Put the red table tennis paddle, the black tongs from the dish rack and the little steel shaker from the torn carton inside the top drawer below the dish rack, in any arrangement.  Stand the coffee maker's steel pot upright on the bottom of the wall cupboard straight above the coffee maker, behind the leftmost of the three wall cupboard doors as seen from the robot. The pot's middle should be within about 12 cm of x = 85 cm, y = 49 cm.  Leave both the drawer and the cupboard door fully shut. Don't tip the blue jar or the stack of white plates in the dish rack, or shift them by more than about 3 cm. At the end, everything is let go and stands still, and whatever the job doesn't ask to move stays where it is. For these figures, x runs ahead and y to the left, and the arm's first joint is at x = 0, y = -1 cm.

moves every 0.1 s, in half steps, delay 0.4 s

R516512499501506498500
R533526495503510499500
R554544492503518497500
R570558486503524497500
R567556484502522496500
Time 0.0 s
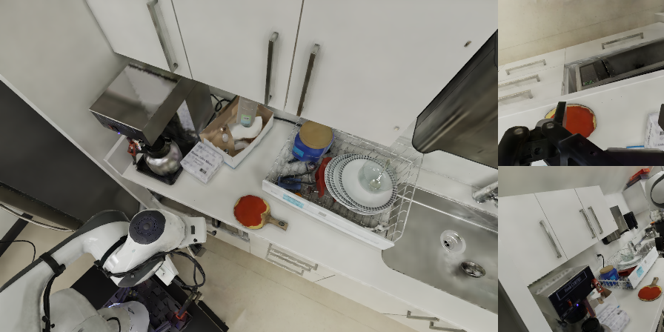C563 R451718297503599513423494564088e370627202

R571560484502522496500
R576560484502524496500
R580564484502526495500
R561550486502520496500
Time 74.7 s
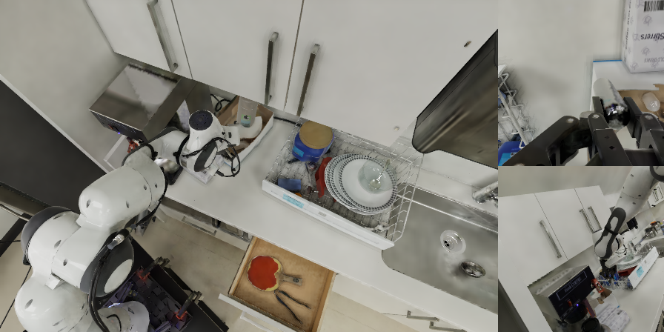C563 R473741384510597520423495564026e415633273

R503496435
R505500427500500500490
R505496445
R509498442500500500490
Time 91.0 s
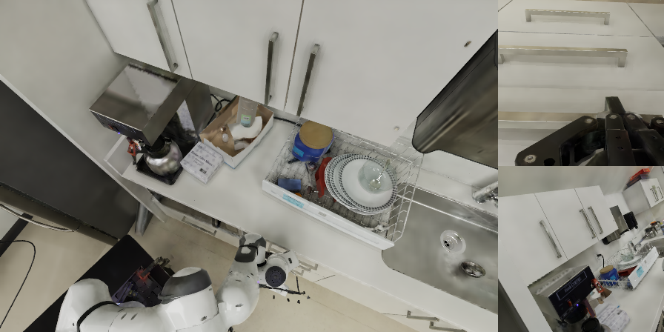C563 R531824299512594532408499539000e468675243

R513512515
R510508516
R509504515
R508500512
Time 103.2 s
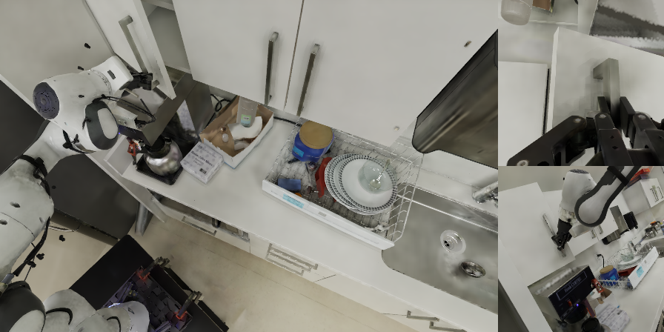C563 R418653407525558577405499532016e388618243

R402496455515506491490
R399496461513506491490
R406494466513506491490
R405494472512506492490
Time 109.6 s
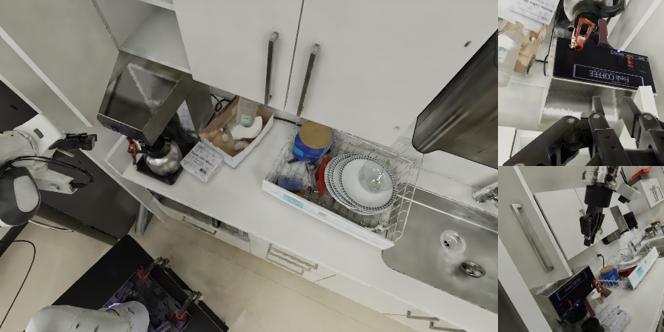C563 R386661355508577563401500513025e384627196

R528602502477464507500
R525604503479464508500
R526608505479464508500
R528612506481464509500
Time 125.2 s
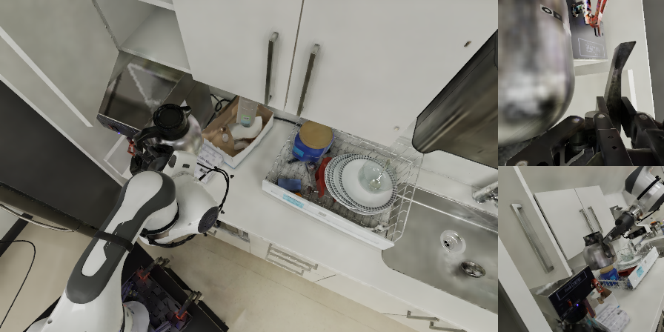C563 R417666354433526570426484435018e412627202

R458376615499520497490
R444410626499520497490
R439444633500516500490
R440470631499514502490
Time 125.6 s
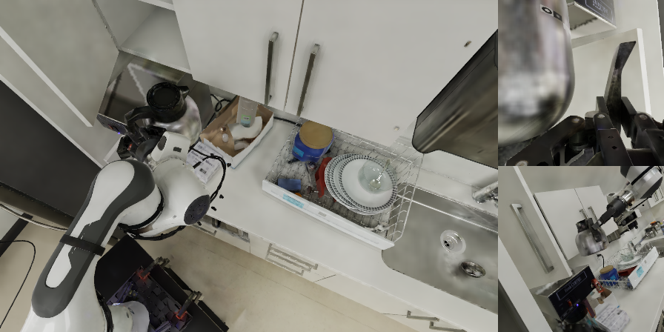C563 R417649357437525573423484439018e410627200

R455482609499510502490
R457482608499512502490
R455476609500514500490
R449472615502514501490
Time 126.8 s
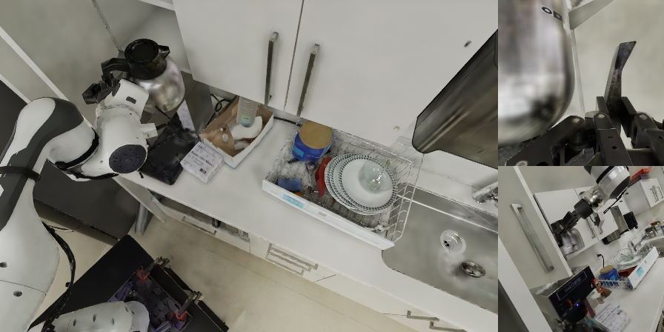C563 R400636390456526586410484459018e403619222

R467486573503506499490
R469486567
R469486563
R471488559502502501490
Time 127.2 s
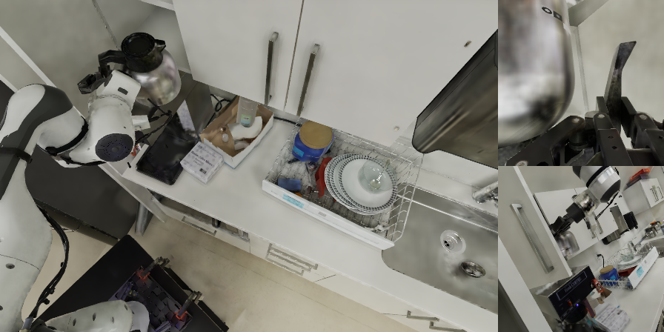C563 R395637398460526588408484463018e401618229

R471488559502504501490
R470488557
R469488554
R471488548
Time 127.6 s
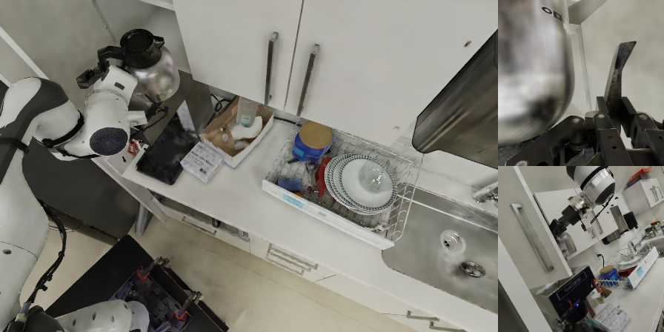C563 R394637402462527589408484465018e399618233

R476488544
R477488540
R478486538
R480488535
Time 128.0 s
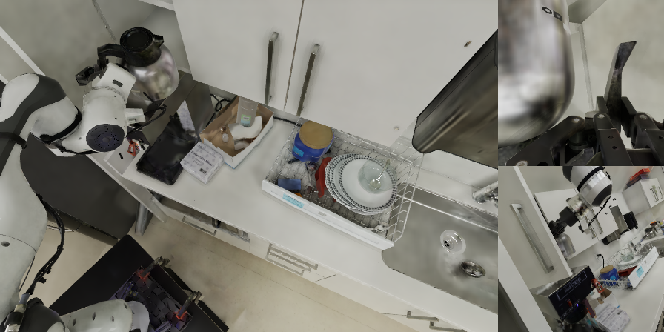C563 R393637405464527589407484467018e398618235

R485490528
R494494519
R500496509
R504496500
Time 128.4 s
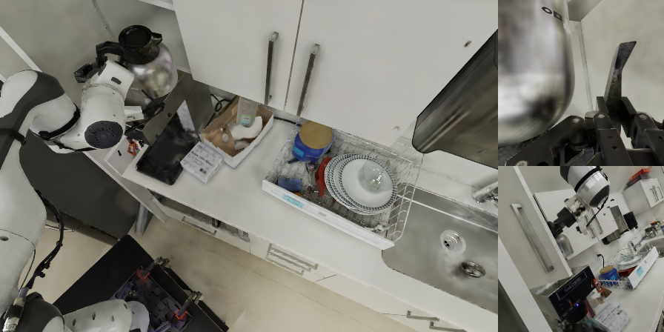C563 R391637407463526589407484467018e398618237

R505498494
R506498492
R504500491
R503500493
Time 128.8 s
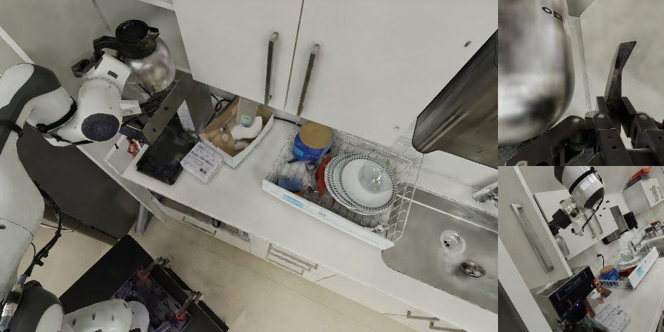C563 R389636411464526590407484467018e396618241

R504502506
R504502520500502500490
R504504544
R504506568501504498490
R505510595499506497490
R506514613499506497490
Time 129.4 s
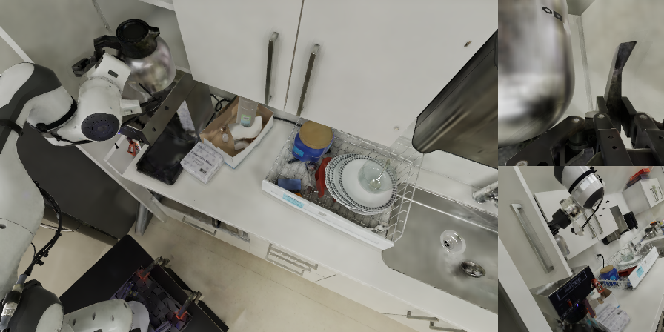C563 R390635411464526590407484467018e396618242

R503512594
R508510598
R512506600500504500490
R514502581
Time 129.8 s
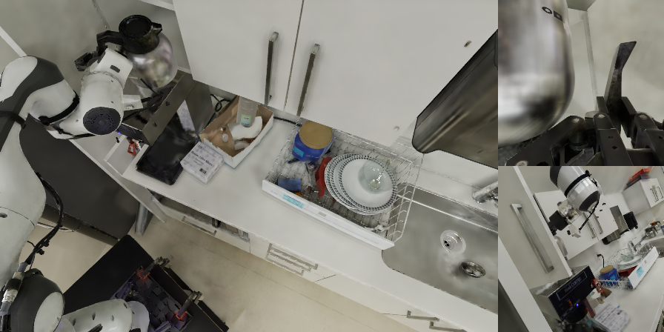C563 R391635417466525591406484469018e394619247

R517502587
R520504595500502500490
R516504580
R521506589500502500490
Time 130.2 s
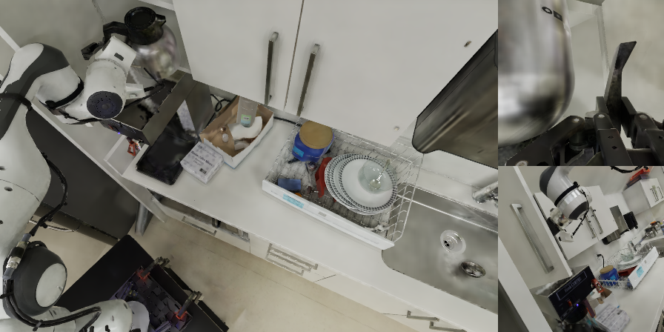C563 R391637428468526591405485472018e391622258

R522508596498502499490
R519508579
R523510585498502499490
R523512585
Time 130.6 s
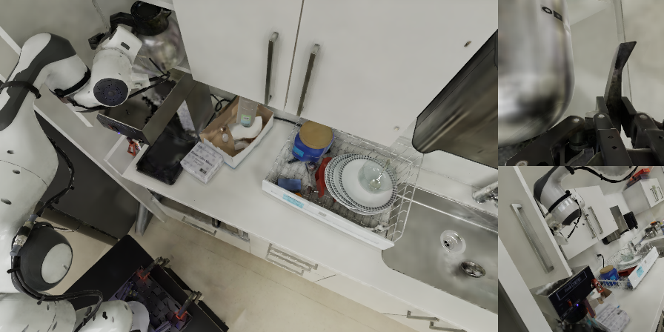C563 R394636438470525592405485473018e388626268

R521512580497502497490
R521516575
R518520566
R515522558
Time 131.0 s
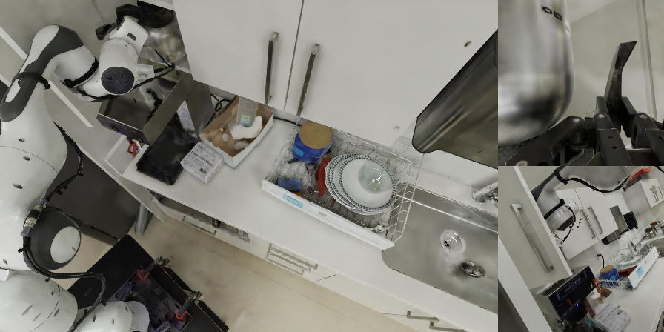C563 R397636448471525593405484475018e387631278

R514522551497502497490
R514520542
R510524531
R508528521
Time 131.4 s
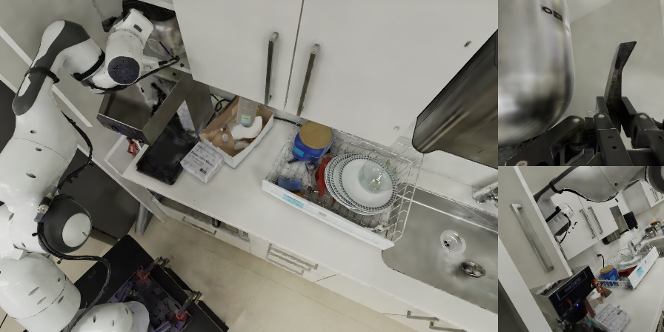C563 R399637457472524593404484476018e387639287

R509532515
R510534511
R508530510
R509526509
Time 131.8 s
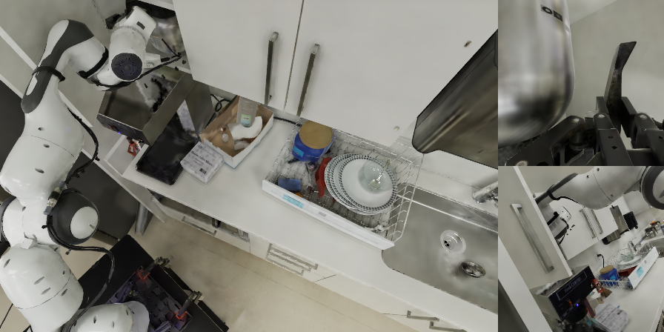C563 R400638461473524593404484477018e388643292

R507522508e513506506
R508518506e513506506
R510516507
R511516505
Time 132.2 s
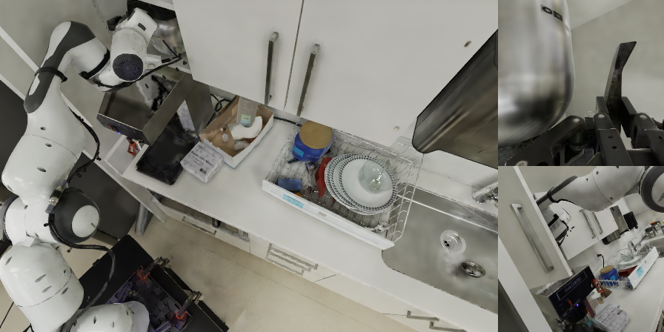C563 R400640462474525593404484477018e388645293

R509516504
R506516505
R505514504
R503512503
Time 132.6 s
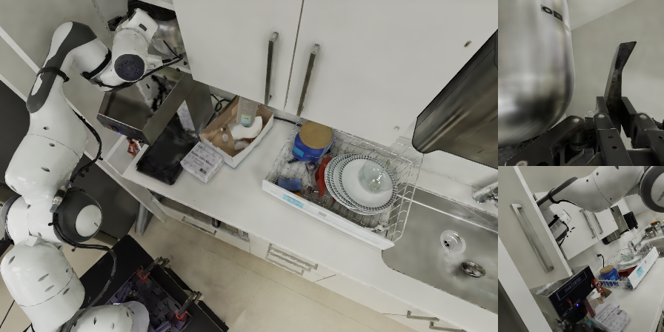C563 R400641463473525593404484476018e388645293

R503512503
R501510503
R501510503
R501510503499500502519
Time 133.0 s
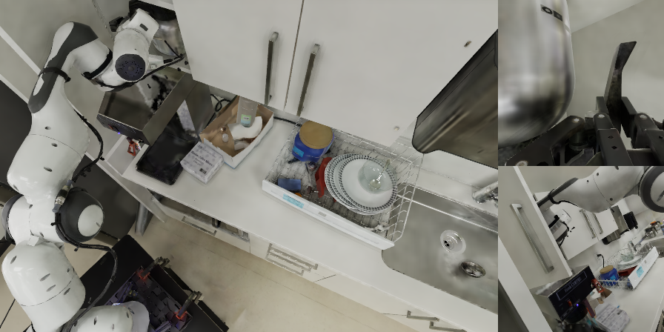C563 R401641463473525593404485477018e389645293

R502510501499500502519
R502508501499500502519
R497512501497500503511
R496516500
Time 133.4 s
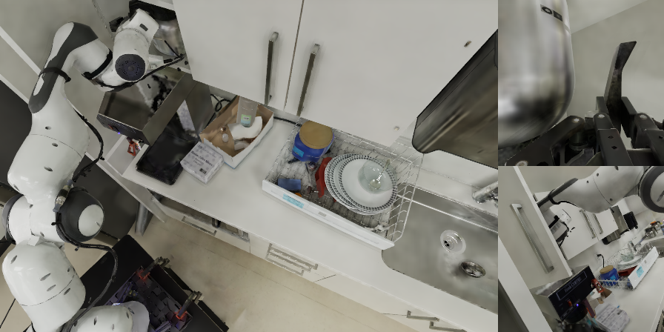C563 R401641463474525593404486477018e389645294

R494516499
R494512499
R495508498
R496504498
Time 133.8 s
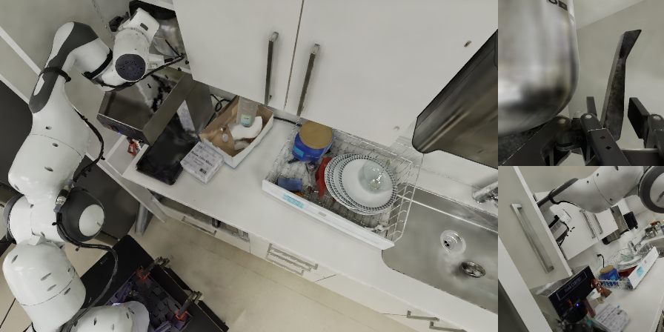C563 R402641463474525593404486477037e389645294

R497502497
R497502497
R497502497
R501498483
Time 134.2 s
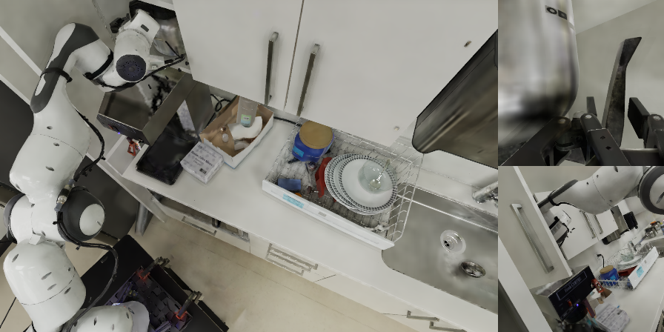C563 R401642464474525593404486477037e389646294

R507494470
R514486445
R520478423
R521476402498502495500
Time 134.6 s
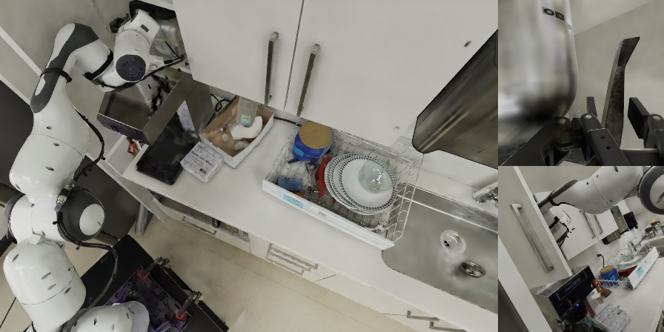C563 R401642464474526593404485477037e389646294

R520478388497504492500
R517484385496506489500
R517490380493510486500
R521496378492512483500
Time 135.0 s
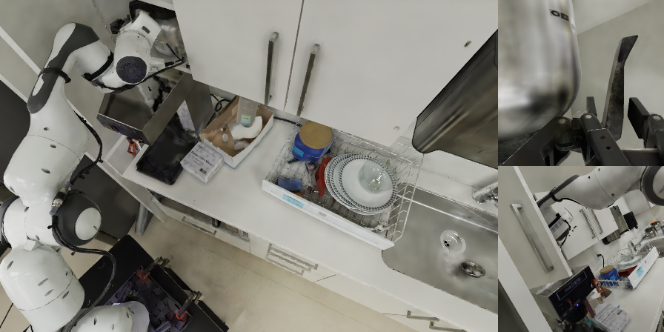C563 R403642461474526593404484478037e389643291

R522498376490514482500
R516502402492510490500
R513502400491512491500
R514502397491514491500
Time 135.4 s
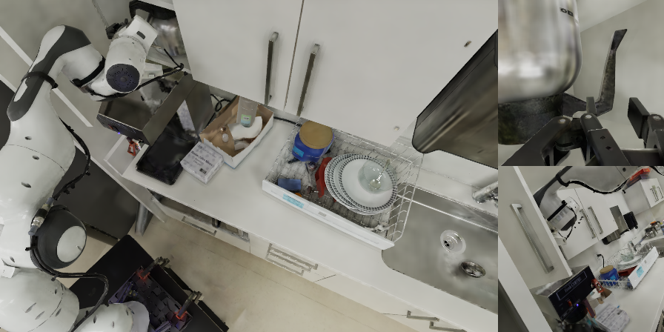C563 R407636447479528594403487482037e389631277

R514500388490516489500
R507498408494510493500
R500500403493510497500
R500502399493512497500
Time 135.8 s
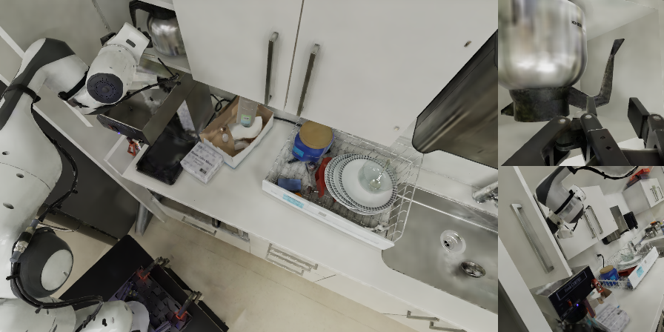C563 R409635434487533594401493489037e390624264

R498502389491516496500
R493500409495510498500
R486498406496510498500
R483500402494512499500
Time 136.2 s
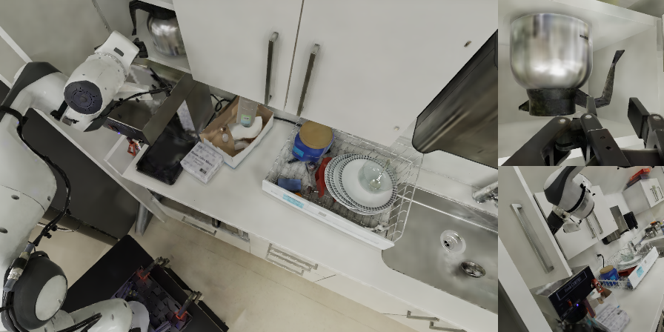C563 R410635424493537593400496494037e393620254

R479504396492516498500
R485504416494512499500
R484506414492514498463
R483508411489516499463
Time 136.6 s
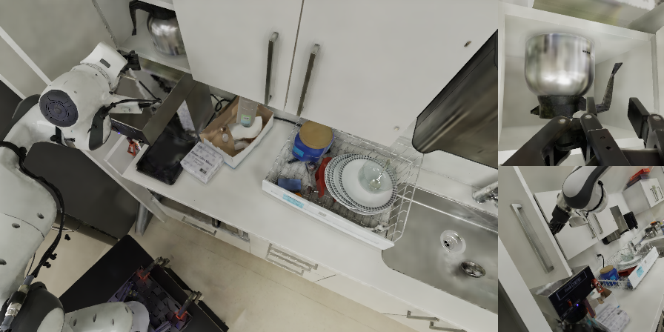C563 R408636411501543590400498502037e396618240

R479510402487518499466
R486506421492514498476
R485506416492514498484
R487508413489516499494
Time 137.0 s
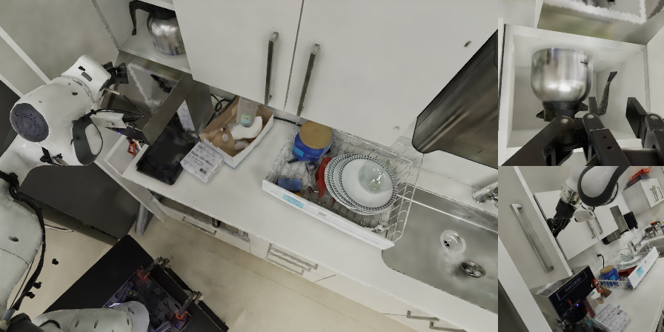C563 R404637400506546588400498508029e394618229

R482510404487520499500
R488504424492516498500
R482504424492516498500
R476508423492518498500
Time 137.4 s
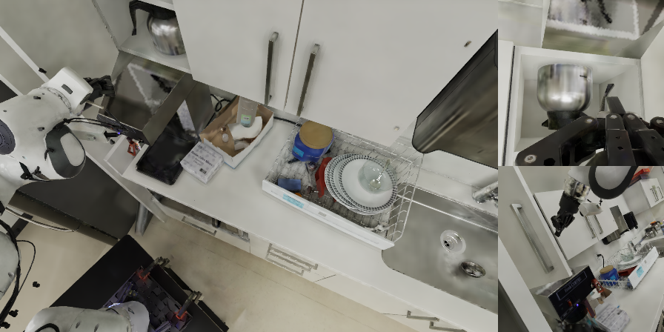C563 R399639389511552585401497514000e390619219

R468510417490522498500
R479504435495518498500
R468504444496518498500
R460506453496518498500
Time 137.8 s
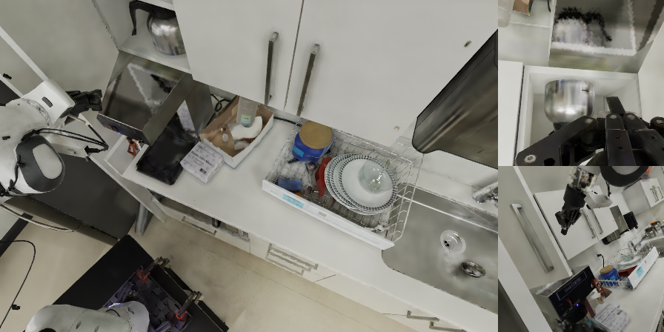C563 R394641378516557581402497521000e385621210

R444510455495520498500
R460504468497516497500
R454502481499516497500
R449502492499516497500
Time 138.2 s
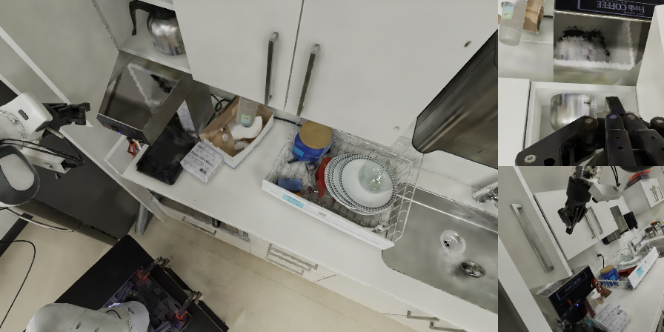C563 R387644369521561576404498528000e380624203

R435504499499518497500
R450494504499514497500
R446492508501514498500
R441490515501514498500
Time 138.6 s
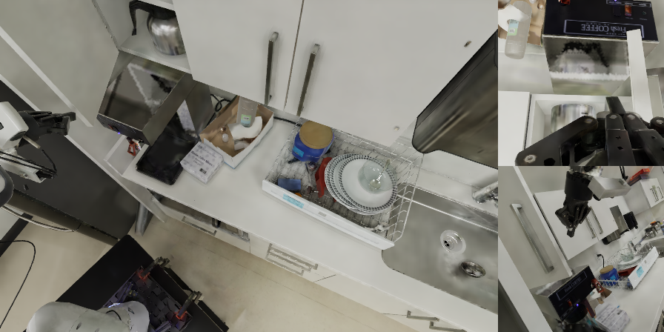C563 R377647364525564573406498534000e376626200

R427494520501516498500
R443492520501512498500
R445494539500512500500
R448498556499512502500
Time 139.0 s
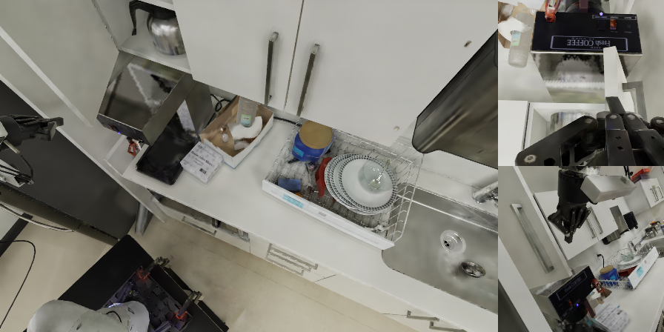C563 R368650362529565570408499539000e372626200

R453498560499512502500
R478496573499508502500
R503490576
R521486575
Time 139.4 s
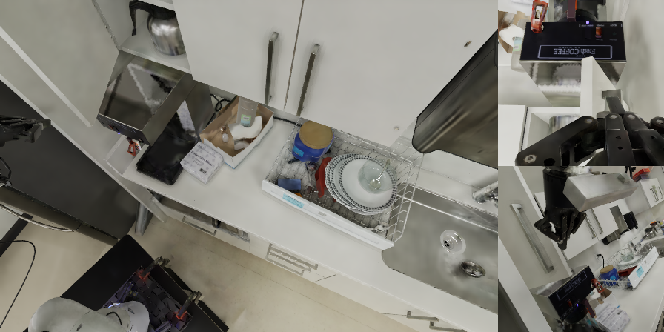C563 R358652362534565568411500545000e367627203

R521486569
R518484557
R515480544
R515478535
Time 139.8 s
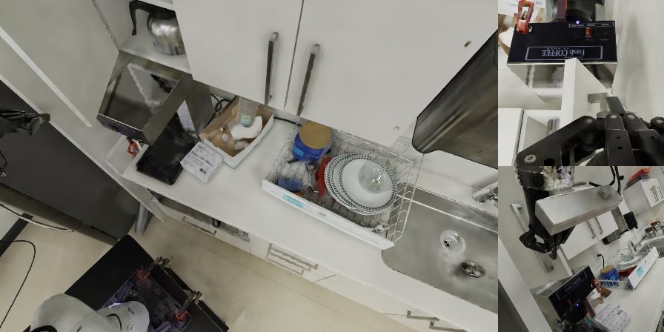C563 R354655370537566565413501549000e365624213

R513476530
R514476528
R516476527
R518476528
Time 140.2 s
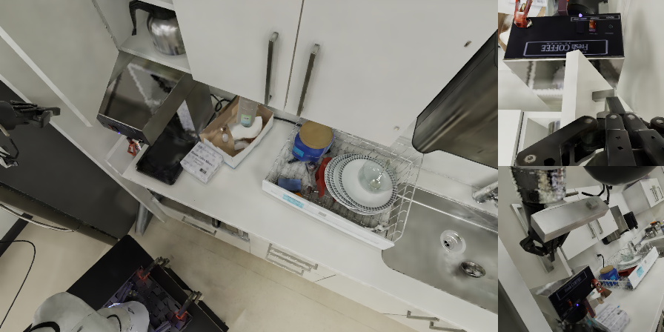C563 R358656375538567564413501550000e366622219

R516476527
R513476524
R508478521504496500500
R506476520503496499500
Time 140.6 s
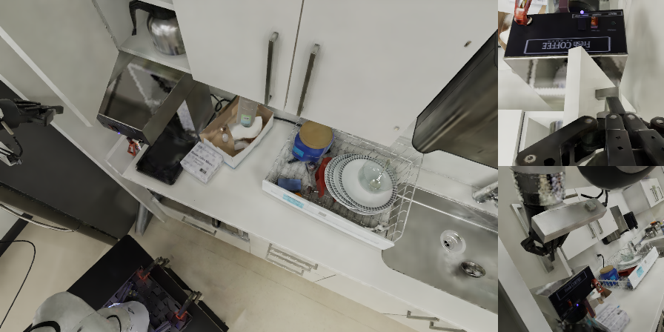C563 R360656377538567564414500551000e367622220

R504476520503494499500
R504476520503494497500
R503480517
R503488512
